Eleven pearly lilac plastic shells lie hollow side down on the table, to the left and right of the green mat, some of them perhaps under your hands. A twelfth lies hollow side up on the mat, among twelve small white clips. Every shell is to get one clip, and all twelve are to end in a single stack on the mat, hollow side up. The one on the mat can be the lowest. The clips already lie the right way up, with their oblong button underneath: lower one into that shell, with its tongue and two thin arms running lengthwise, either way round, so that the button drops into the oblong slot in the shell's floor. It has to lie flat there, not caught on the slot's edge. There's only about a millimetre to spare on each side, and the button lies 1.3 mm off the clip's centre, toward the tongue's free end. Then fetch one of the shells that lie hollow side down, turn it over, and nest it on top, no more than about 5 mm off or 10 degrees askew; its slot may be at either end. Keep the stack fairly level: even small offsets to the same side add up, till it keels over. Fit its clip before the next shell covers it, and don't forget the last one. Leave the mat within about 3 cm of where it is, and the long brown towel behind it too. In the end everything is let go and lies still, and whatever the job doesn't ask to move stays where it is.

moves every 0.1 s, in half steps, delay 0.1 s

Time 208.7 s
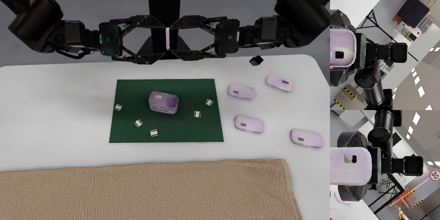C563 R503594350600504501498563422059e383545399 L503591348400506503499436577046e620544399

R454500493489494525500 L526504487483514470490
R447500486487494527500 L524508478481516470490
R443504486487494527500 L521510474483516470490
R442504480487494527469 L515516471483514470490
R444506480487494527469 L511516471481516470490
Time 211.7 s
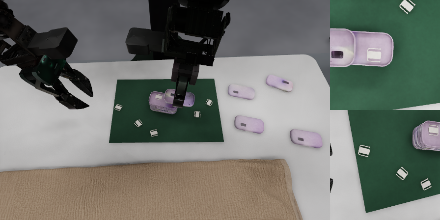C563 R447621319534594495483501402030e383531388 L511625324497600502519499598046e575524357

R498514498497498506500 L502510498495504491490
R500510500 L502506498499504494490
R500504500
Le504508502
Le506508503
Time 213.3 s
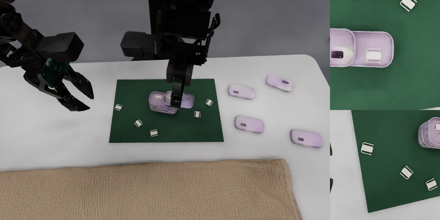C563 R447623319533594495484500401030e384532387 L508626324501600501521499598046e571526356

L463506508
L471504505
L477502504498500502490
L482502502
L481502506
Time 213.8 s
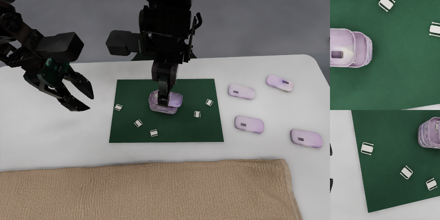C563 R447623319533594495484500401030e384532387 L502627326500600500521500598046e565528356

L481502504
L490508501
L496514502
L498510502
L498504500
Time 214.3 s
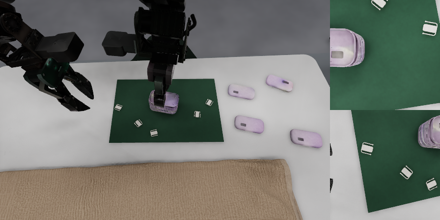C563 R447623319533594495484500401030e384532387 L500629326500600500521500598046e563529356

hold
Le500510502
Le500510502
L498502504
hold
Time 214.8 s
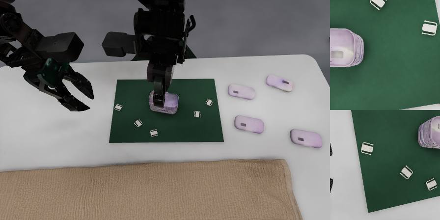C563 R447623319533594495484500401030e384532387 L499629327500600500521500598047e563531356

hold
hold
hold
hold
hold
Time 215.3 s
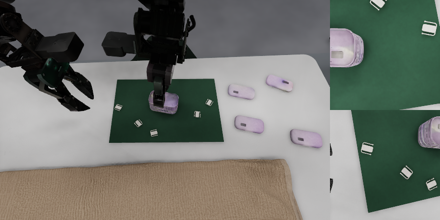C563 R447623319533594495484500401030e384532387 L499629326500600500522500598047e563531356

hold
L500502500500500500514
L500502500500500500514
L500500500500500500512
L500500500500500500505
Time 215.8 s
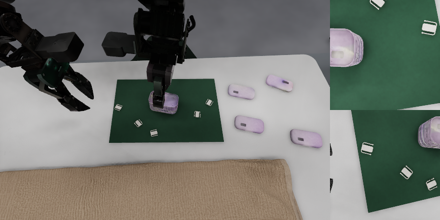C563 R447623319533594495484500401030e384532387 L499629326500600500522500598058e563531356

hold
hold
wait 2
L500490500
L500482500
R514488499 L525474493
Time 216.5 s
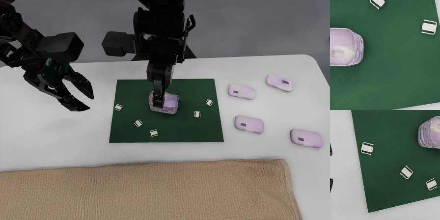C563 R447623319533594495484500401030e384532386 L499628326500600500522500598059e565530356

R528474499 L550472485
R552470500 L569482479
R562476499 L573492480
R568480501 L577498480
R546484501 L554498486
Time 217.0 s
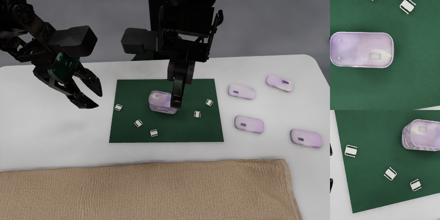C563 R458618319532595495483500401030e388533382 L514624322500600500521500598059e576525357

R550486499 L552500487500498498500
R562490501 L560502484
R582488503 L577502480
R556490502 L556502488
R554492502 L554502488
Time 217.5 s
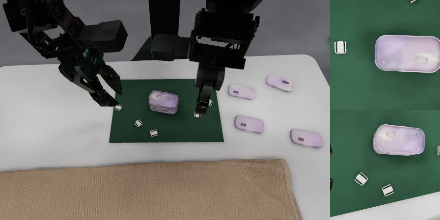C563 R472616319533594495484500401030e396535374 L528625319500600500520500598059e587523360

R562496501 L560504484500500500500
R578496502 L577504480e550500525
R554498502 L554504486e534504518
R552500502 L551508489
R560504500 L560508486500498500500
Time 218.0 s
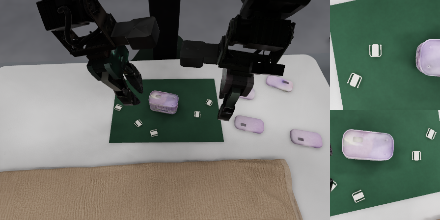C563 R485616318532595494483499401030e406539368 L541625315500600500521500598059e596522365

R576506504 L581508480
R552504504 L554504486
R552508504 L554504486
R560512500 L562506484
R574514504 L581508480
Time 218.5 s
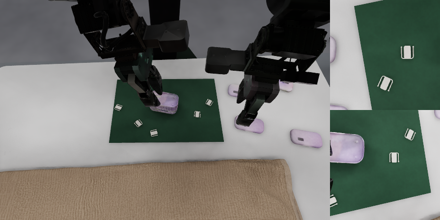C563 R501617319532594494484500401030e417543363 L557627311500600500520500598059e602522369

R550510501 L556506488500496500500
R546518501 L554506486
R552528500 L560506482
R566534505 L580510482
R546524505e541500490 L555508490
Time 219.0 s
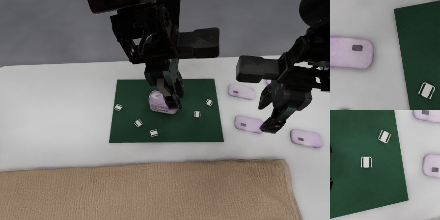C563 R515623318533594494483500401030e430547361 L572629307500600499519501598059e607522373

R532536503e531500495 L553510490
R525550497 L562512486
R530566505 L580514484502496498500
R521548506 L557512492e507518509
R508522505 L553512490e507518509
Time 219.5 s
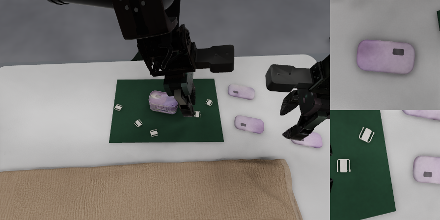C563 R522634319533594495484500401030e437549361 L587631303501600500517500598059e609523375

L558514486
L572514484
L556510488
Re501488494 L543510491500496500500
Re501488494 L535510490
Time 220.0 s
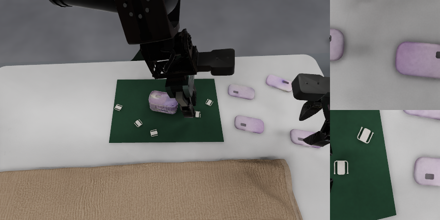C563 R523634320533594495484501401029e438550361 L600633300500600500517500599059e609527376

R494500495 L533508491
L527506493
L521506494
L517506496
L512504497
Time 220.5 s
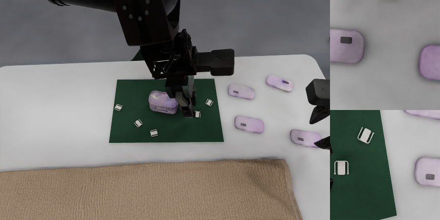C563 R522634319533594495484500401029e438549360 L607635298501600500516500599059e608529375

L510504497
L511504495
Re503488494 L511504495
Re501486494 L506504499
R498498498
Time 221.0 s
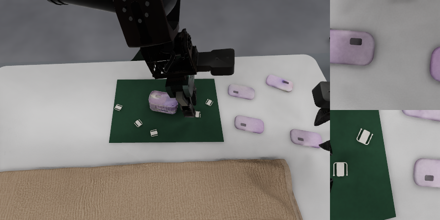C563 R522634319533594495484500401029e438548360 L610636297501600500516500599059e606530374

hold
hold
hold
hold
hold
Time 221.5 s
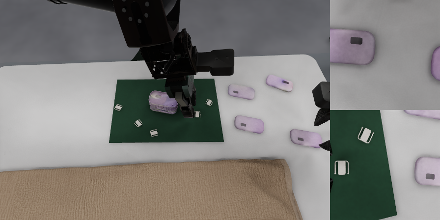C563 R522634319533594495483500401029e438547359 L610636298500600500516500599059e606530374

hold
hold
R510508497 L500508496500504500500
R517512496 L501514494500506500500
R517514496 L502516496500506498500
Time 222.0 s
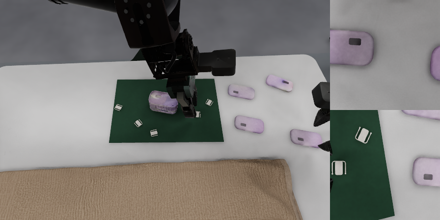C563 R524635319533594495484500401029e439547359 L609637297500600500518500598059e605531373

R513514495 L504514498
R510512497 L502510498500504500500
R504512498 L504512500
R500516500 L504514500
R498516500 L502514500
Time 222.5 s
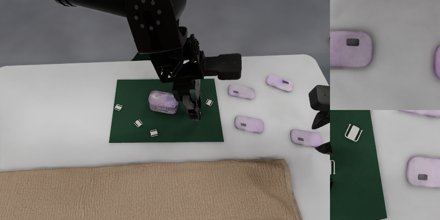C563 R527637318533594494484500401029e443548359 L610640297500600500521500598059e602534371

R498512502 L500510500
R498508500 L500506500
R498506500
R498504500
R498504500500500502484 L500500500500500500480
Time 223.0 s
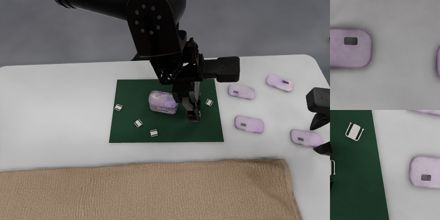C563 R526639318533594495484500401029e443549360 L610642297500600500521500598059e601535371

R498502498500500502484 L500500500500500500480
R498502498500500502488 L500500500500500500484
R498500498500500500495 L500500500500500500493
R500500500500500500495 L500500500500500500493
R500500500500500500495 L500500500500500500493
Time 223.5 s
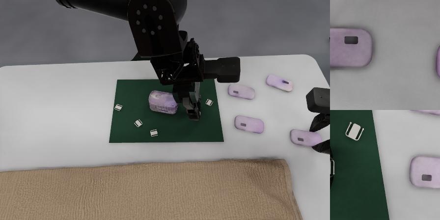C563 R526639318532594495484500401019e444550360 L610642297500600500521500598047e602534371

R500500500500500500505
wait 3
R500494500500510500500 L500472500
R500486500500520500500 L500442500
R506474505502528498500 L504450496
R505464507502534498500 L505478494
R503460508502538496500 L504498502
R503458510503538494500 L506500503
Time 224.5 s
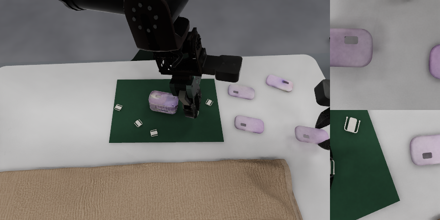C563 R524633317527595485459498409019e445555363 L609634296500600500521500598047e605530373

R497460514503538494500e506532523 L504500502
R494462515503540494500e497520514 L506498501
R475466507500544498500 L504498500
R467468511502546498500
R466472518504548498500
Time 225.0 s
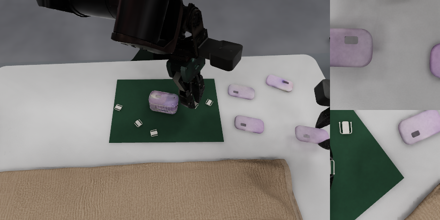C563 R521625320523594476433498426019e445563369 L609634296500600500521500598047e605530373

R463476522504548496500
R459484524504548498500e446528530
R461492524502542498500e417502507
R460494520498536502500
R463494522500536502500
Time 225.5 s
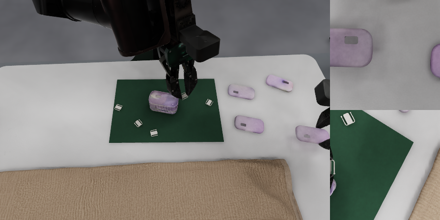C563 R512620324514594470409501458019e436567375 L609634297500600500521500598047e605530373

R463498524500536502500e424460482
R460500520498534504500
R461504522498534502500
R463506524500536502500e454454481
R476504518502520502500e470456477
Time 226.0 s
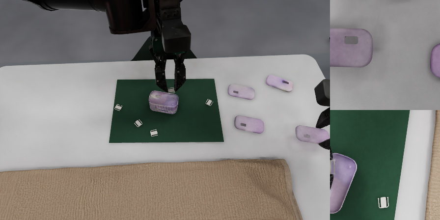C563 R503621329503595468400501492019e421560373 L609634297500600500521500598046e605530373

R479504512500514502500
R479506510498522500500
R480510514500522500500e487476489
R487508511500512502500e492470483
R489506505500510502500
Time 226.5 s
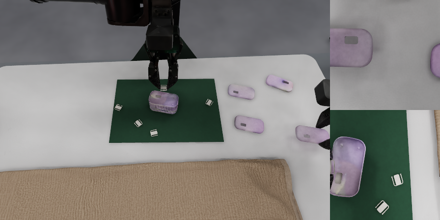C563 R499622331498594467400500507019e417555370 L609634297500600500521500598046e605530373

R491510505500512500500
R491512507500514500500
R491514509502514500500e503484488
R491512507502514500500e503482486
R494506503500508502500
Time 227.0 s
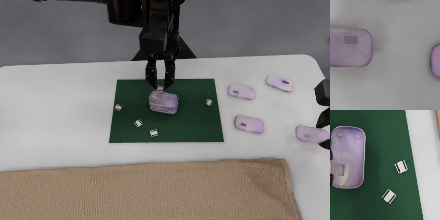C563 R496625332494595468402500520019e417553369 L609634297500600500521500598046e605530373

R499502506
hold
hold
hold
R501502490
R500504482
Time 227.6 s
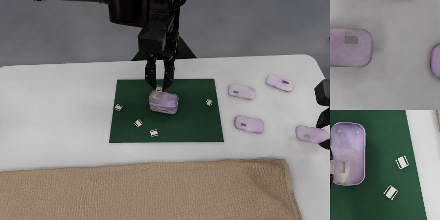C563 R497625332493594468402500521019e417551367 L609634297500600500521500598046e605530373

R496504477
R496502479e502466478
R498502482e503460476
R494506485
R494514495
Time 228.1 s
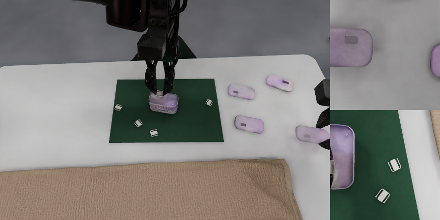C563 R496626328493594468402500521019e418547364 L609634297500600500521500598046e605530373

R496514502
R498508502e501482490
R498504500e501480490
hold
hold
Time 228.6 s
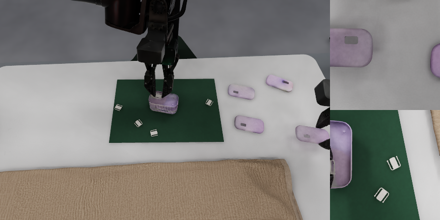C563 R496628328493594468402499521019e418545363 L609634297500600500521500598046e605530373

hold
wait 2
R500500500500500500514
hold
hold
R500500500500500500494
